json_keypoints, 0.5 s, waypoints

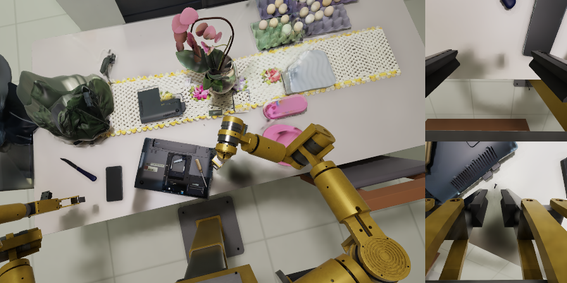R 384 -155 54, 0 0 -100, 55 -83 0, 18. L 350 484 133, 2 -2 -100, 2 -100 2, 91. Camera 300 -98 1052, 18 -4 -98, -22 -98 0
{"right": {"points": [384.4, -155.2, 173.8, 373.7, -138.7, 53.9, 394.8, -170.8, 53.7]}, "left": {"points": [348.2, 486.0, 253.4, 351.0, 428.3, 134.5, 349.3, 539.2, 132.3]}}

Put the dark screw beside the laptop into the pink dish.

{"right": {"points": [385.0, -155.0, 135.2, 374.4, -139.2, 15.2, 395.0, -170.4, 15.1]}, "left": {"points": [349.6, 487.9, 254.3, 352.6, 430.0, 135.5, 350.8, 540.9, 133.2]}}
